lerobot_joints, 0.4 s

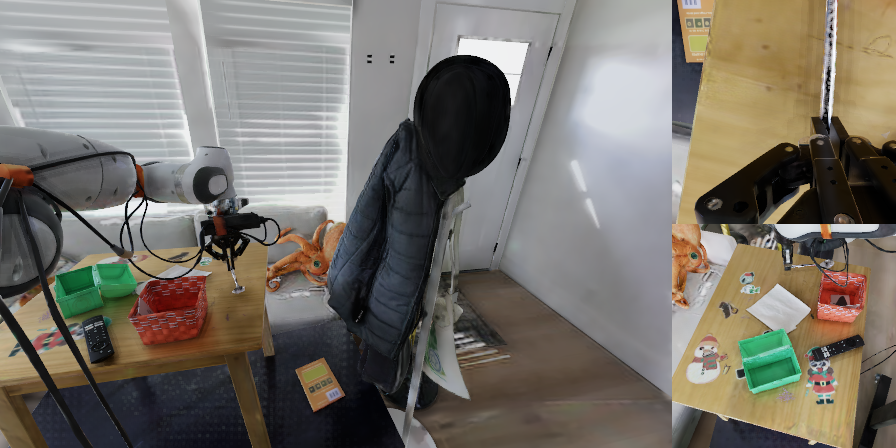R joints -4 34 -5 -74 2 106 -38, 708 -100 37, -4 -1 -100, -49 87 1, 8. Camera 15 -434 478, 92 2 -39, 3 -100 1
{"j1.pos": -4.1, "j2.pos": 33.7, "j3.pos": -4.9, "j4.pos": -73.6, "j5.pos": 1.7, "j6.pos": 106.1, "j7.pos": -37.7, "grip.pos": 9}

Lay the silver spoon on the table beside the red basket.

{"j1.pos": -4.7, "j2.pos": 36.0, "j3.pos": -4.4, "j4.pos": -73.3, "j5.pos": 2.5, "j6.pos": 110.2, "j7.pos": -39.5, "grip.pos": 1}
